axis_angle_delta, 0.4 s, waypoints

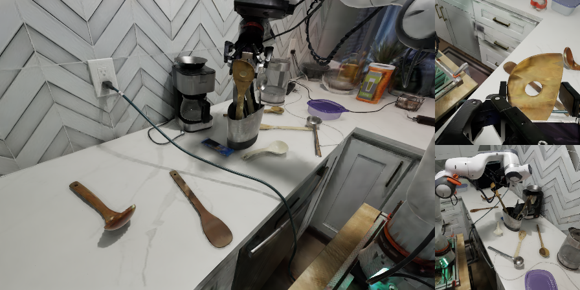R 481 171 318, -53 65 -54, 76 65 4, 60. Camera 59 598 465, 65 -54 -54, -61 -79 5

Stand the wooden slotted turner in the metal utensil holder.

position: 2.1 -1.6 -6.2; rotation: 0.62 -0.72 -0.30 1.9; gripper: 2.0
